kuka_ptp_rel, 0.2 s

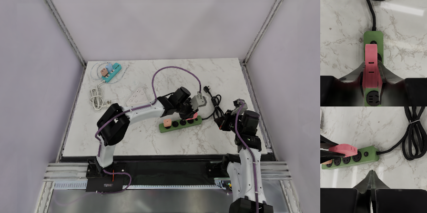R joints -15 34 25 -26 -31 11, 225 -262 134, 81 34 -48, 11 -89 -45, 0. L joints -55 114 85 -14 16 16, 273 -141 98, 17 -73 -67, -97 -23 -1, 16. Camera -172 1 949, 50 3 -86, 0 -100 -3

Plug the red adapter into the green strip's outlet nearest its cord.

L: PTP_REL {A1 0.43, A2 0.19, A3 -0.08, A4 0.30, A5 -0.26, A6 -0.09}
L: GRIP(0.0)
